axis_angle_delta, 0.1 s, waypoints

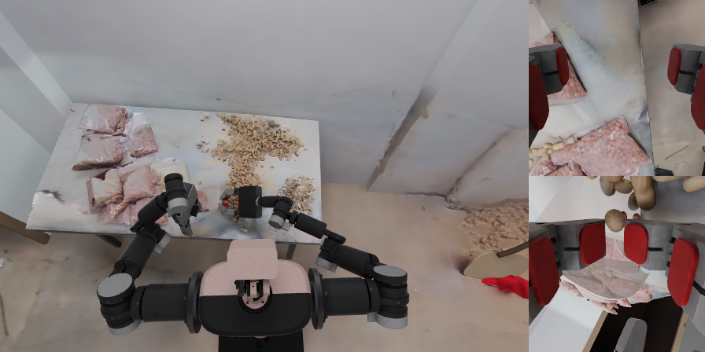R 507 175 49, 31 72 -62, -91 3 -41, 14. L 381 296 116, 4 6 -100, -96 29 -2, 106. Camera -103 -20 1335, 51 -2 -86, -3 -100 0

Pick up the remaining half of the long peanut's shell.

right position: 0.0 -0.4 0.2; rotation: -0.53 0.52 -0.67 0.1; gripper: 1.3
left position: 0.0 0.0 0.0; rotation: 1.00 0.03 -0.03 0.2; gripper: 10.6
